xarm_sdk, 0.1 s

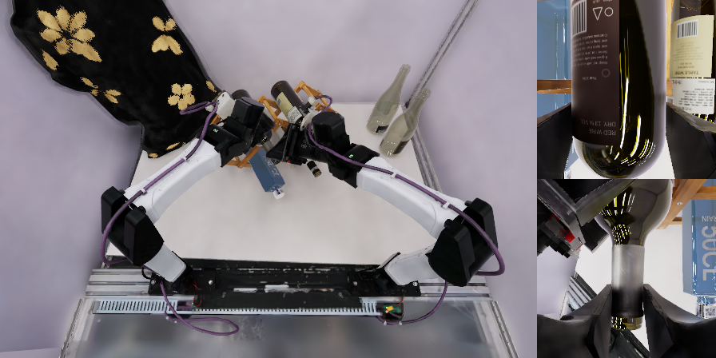R 314 22 254, 53 74 -41, 31 -62 -72, 28. L 403 70 248, 82 -4 -57, 37 -73 58, 74. Camera -111 13 854, 49 3 -87, 1 -100 -3
right.set_servo_cartesian([313.6, 21.7, 253.5, -119.7, -34.0, -17.5])
right.set_gripper_position(280)
left.set_servo_cartesian([402.8, 70.2, 248.4, 134.3, -35.6, 57.7])
left.set_gripper_position(741)

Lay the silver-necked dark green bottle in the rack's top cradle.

right.set_servo_cartesian([313.4, 21.7, 231.5, -122.3, -33.7, -15.6])
right.set_gripper_position(0)
left.set_servo_cartesian([404.0, 69.2, 225.6, 136.8, -36.1, 56.0])
left.set_gripper_position(331)
